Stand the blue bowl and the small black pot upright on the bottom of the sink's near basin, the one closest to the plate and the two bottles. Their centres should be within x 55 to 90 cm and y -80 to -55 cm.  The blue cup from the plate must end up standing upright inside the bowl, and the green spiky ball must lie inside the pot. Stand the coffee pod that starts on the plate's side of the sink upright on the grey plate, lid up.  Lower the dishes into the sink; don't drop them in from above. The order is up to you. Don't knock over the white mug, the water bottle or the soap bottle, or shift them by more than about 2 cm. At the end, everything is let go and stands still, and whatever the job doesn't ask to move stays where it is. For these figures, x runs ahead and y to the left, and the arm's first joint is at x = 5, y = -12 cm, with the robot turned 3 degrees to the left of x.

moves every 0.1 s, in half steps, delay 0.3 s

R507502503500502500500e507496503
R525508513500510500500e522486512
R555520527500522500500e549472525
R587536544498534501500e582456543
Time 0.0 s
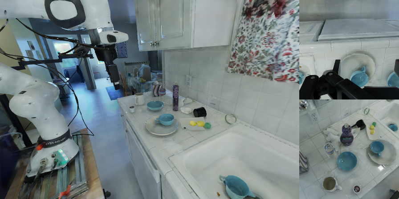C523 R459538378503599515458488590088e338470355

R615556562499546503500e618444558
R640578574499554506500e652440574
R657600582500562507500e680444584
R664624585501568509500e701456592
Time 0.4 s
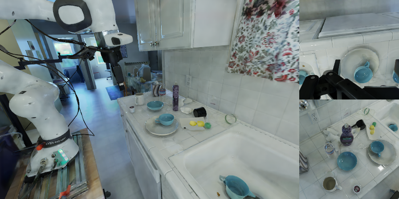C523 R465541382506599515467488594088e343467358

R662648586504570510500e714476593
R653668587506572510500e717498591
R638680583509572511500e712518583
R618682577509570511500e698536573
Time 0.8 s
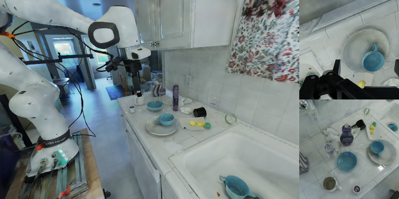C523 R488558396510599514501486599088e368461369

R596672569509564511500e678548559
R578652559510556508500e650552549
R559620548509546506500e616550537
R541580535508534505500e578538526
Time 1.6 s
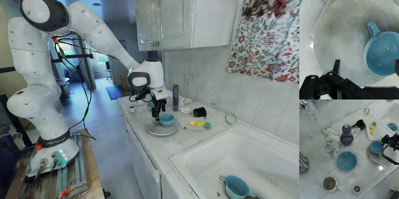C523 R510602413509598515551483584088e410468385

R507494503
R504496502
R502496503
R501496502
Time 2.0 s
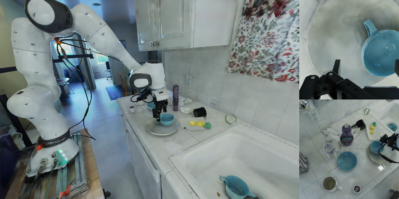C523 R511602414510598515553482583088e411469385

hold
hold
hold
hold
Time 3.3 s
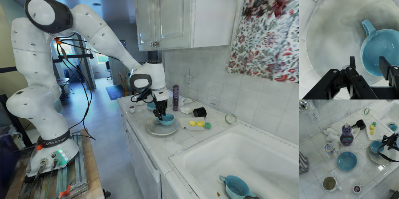C523 R511602414510598516554481582039e412469385

R512556507500490500500
R513560509500492500500
R513560509500494500500
R512546504500494500500
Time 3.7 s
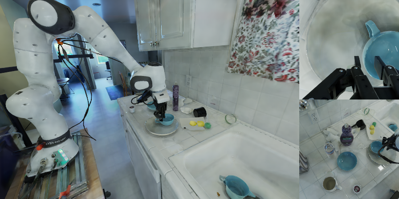C523 R511606415509598516551481584030e415471385

R511530502499494498500
R509516499499494498500
R509510499499492498500
R506506498500492500470
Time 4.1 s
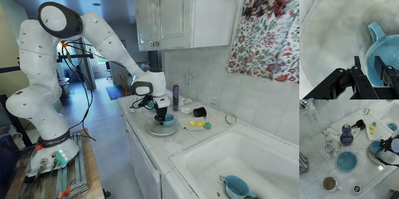C523 R512613416509598516551481584030e418473387

R504506500500492500470
R503506498500494500472
R502506499500496500483
R501504497500498500493
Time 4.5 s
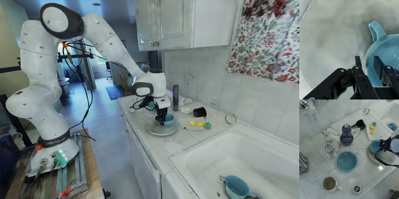C523 R513613416509598516549481585017e419474387

R497502499
R497486499
R497470499
R496446505
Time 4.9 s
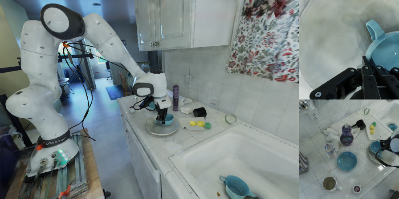C523 R513613416510598517548481586003e420474387

R491424513
R482420535
R472426556
R465442575
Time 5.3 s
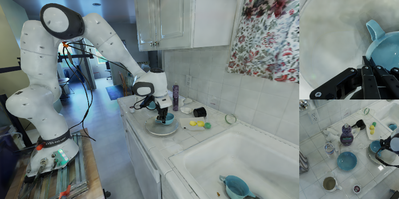C523 R514610416510598517548480586003e418473387

R461456584495504503496
R460464585495506503496
R463468583495506503496
R465468579497506502496
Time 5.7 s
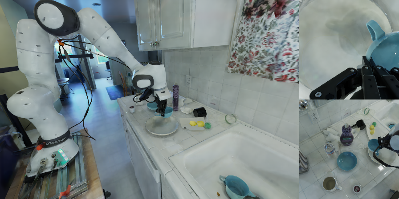C523 R513602427510598519546479586003e414471388

R467468578497506502496
R469468577494506502496
R469468577494506502496
R468470580494506502496
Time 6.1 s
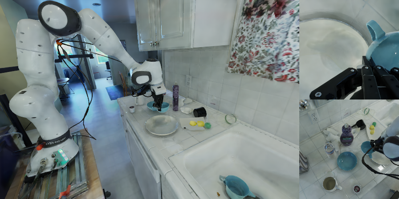C523 R509600441510598519547479586003e412471391

R469474582494506502496
R472480582494506502496
R475486583494506502496
R479500582494506502496
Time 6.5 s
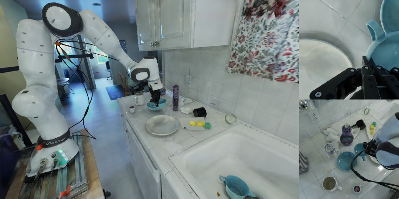C523 R505597454510598519548479585003e411471395

R483510582494506502496
R489530576494506502496
R494540568494506502496
R498536549496506500496
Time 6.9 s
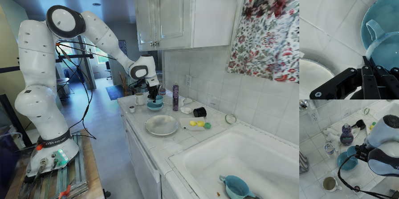C523 R501596467509598519548479585003e411472399

R504538533494506499496
R507538522496506498496
R508536516497506495496
R507532515497504495496
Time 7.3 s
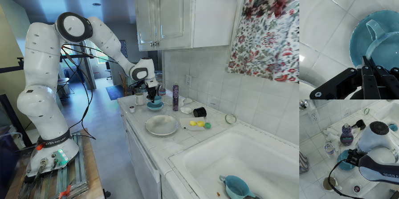C523 R499602475508598518549481585003e414475403

R505522511497504495496
R504516510497504495496
R504512507497504495496
R503510505497504495496
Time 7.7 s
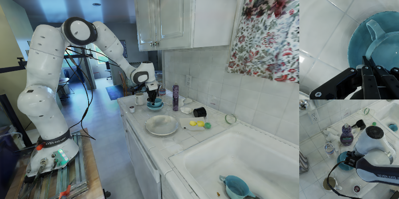C523 R499608477507598518549481585003e417479406

R503512505496504498496
R503514505496504498496
R503512505498504497496
R503506505497504495496
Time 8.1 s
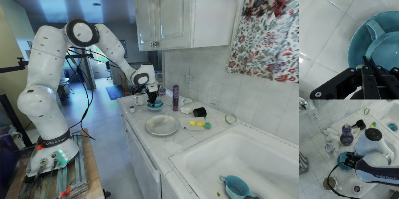C523 R500611477508598518549481585003e418480407

R500500504497504495496
R499498503496504498496
R499498503496504498496
R499498503496504498496
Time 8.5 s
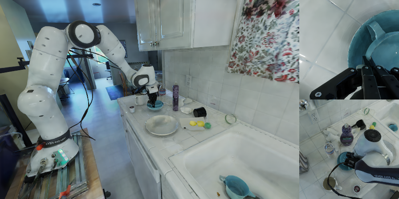C523 R500613477508598518549481585003e419481407

hold
hold
hold
hold
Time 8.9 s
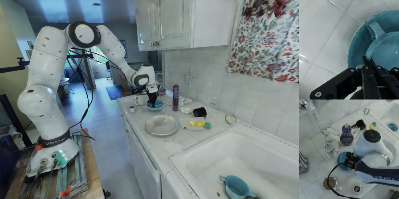C523 R500612478508598517550481585003e419481408

hold
hold
hold
hold
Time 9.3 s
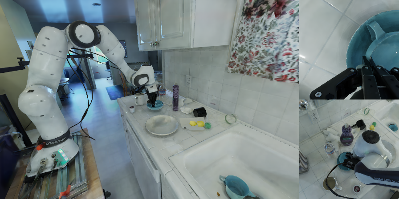C523 R500612478509598516550482584003e419481408

hold
hold
R497500499500500500515
R497498499500500500515
R496480498500500500514
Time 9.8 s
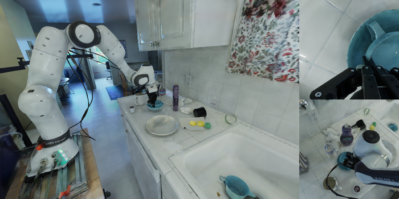C523 R500612478509598516551482584003e419481408

R494464494
R490430488
R485400481
R457406480497500502540
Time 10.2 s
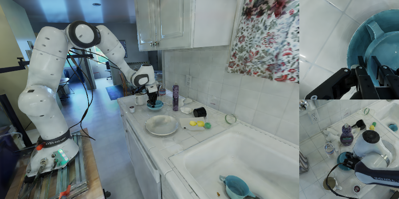C523 R500612478510598516551481584018e418480407

R427426483493500504540
R400460485489500505540
R386488490486500504540
R383502492484500505531
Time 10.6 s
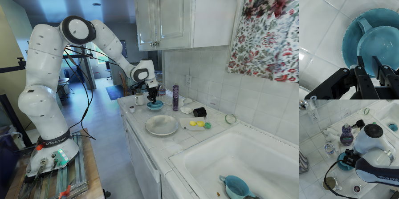C523 R500602478510598516550481584026e414477405

R385506491483502506522
R388506488484502508512
R393504488485502510500
R395502489488500510500
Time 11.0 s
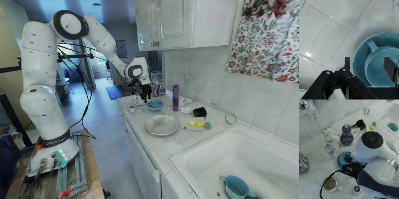C523 R484600479508599509550488585069e407472404

R401502490491500508500
R421498489493500507500
R429498489494500506500
R436498489496500505500
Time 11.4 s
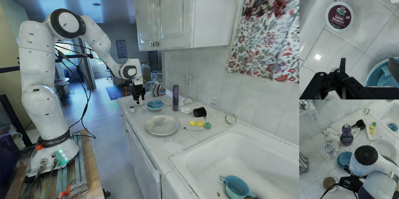C523 R471603480504600503551495586072e403471405

R441498490496500505500
R444498491
R456494490
R460494490
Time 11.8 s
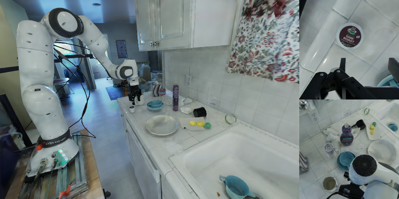C523 R463604481502600501551498586072e401470405

R466496491
R467498490499500503500
R467498493
R468498494
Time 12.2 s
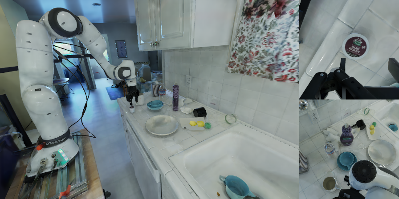C523 R459605481501600500551499586072e400470405

R471498495
R475496495
R481494496
R485492495
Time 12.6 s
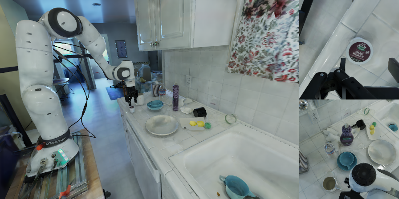C523 R456606481500600499552501586072e400469405

R485490495
R486490497
R486490497
R488490496
R491492496
R495496496
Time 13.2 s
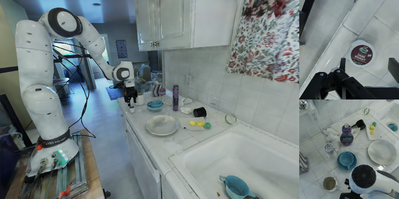C523 R455607481500600499551501586072e399469405

hold
hold
hold
R504502502
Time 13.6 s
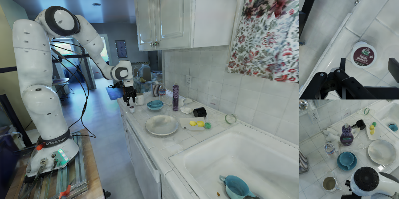C523 R453605480501600500551500586072e398468404

R502502503
R500502504
R500502504
R500502504
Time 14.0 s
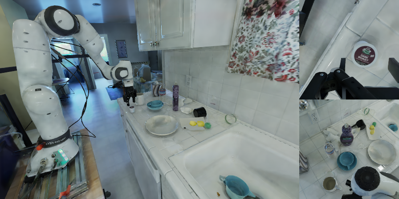C523 R453605480501600500552500586072e398468404

R500502504
R502502503
R502502503
R502502503
R502502503
R502502503
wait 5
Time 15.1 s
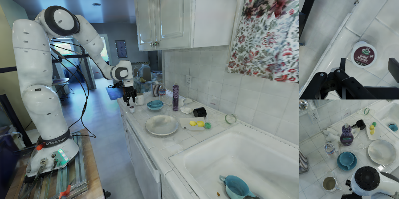C523 R453605480500600500552500586072e398468404

hold
hold
hold
R499516498
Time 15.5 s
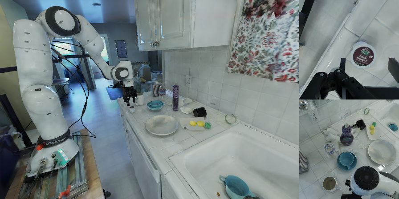C523 R453606480500600500552500586072e399469405

R496534498
R496550498
R498562497
R498558497
R500548496
R502530496
R502514496
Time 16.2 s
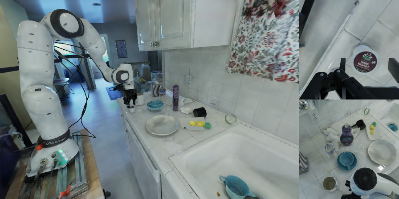C523 R453612480499600500552500586072e401471407

R505504497
R505498497
R505498497499500498460
R505498497499500498460
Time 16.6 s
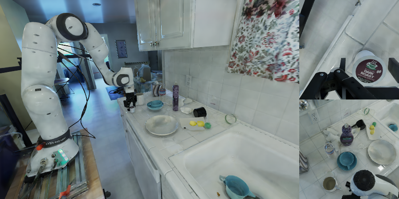C523 R452617480499600500552501586072e403473410

R505496497499500498460
R504496495499500498460
R502496496499500498460
R502496496499498498460
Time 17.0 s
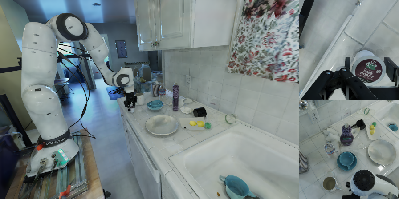C523 R453617481499600500552500586050e403473410

R501480497499498498460
R499464498
R504442491
R505424482
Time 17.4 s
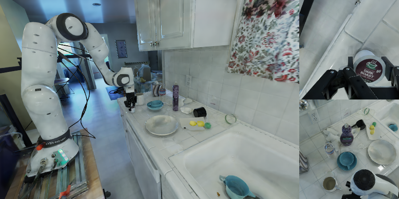C523 R453617480499600500552500586050e403473409

R522432460
R536446441
R548464427
R552480417
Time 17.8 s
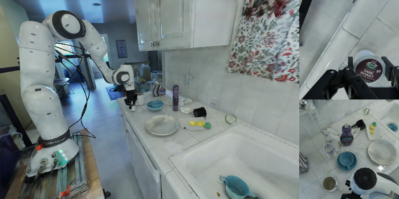C523 R456610480501600501551499586050e401470406

R546486416
R544488420
R539486423
R538486426502500506490
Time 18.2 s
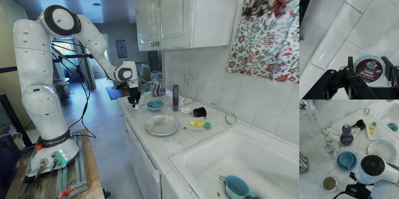C523 R465606472502600500551499586050e400469402

R538486426502500506490
R539486428502500506490
R539484428502500506490
R540484429502500506490
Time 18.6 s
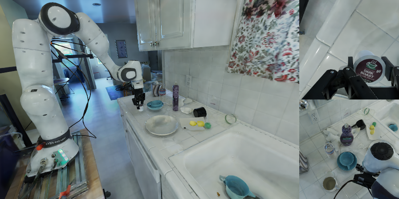C523 R476605459502600499551499586050e402468399

R542482433502500506490
R543480434503500508490
R546486438503500508490
R546494438503500508490
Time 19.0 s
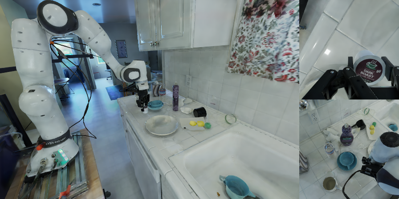C523 R484604448503600499551500586050e404468396

R548504438503500505490
R550512442503500505490
R553522442503500505490
R557526445503500505490
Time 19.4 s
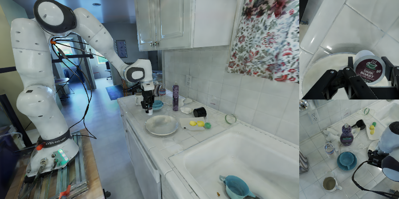C523 R493602437502600499551500586050e406468393

R558530446503500505490
R559530451503500505490
R543526468503500505490
R539526475503500505490
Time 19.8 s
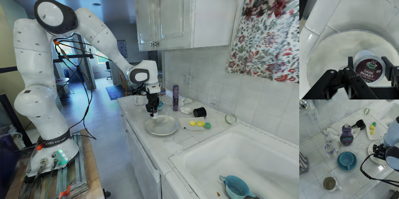C523 R501604426502600498551501586050e410470392

R531526482505500504490
R528526484505500504490
R526524486505500504490
R521520492
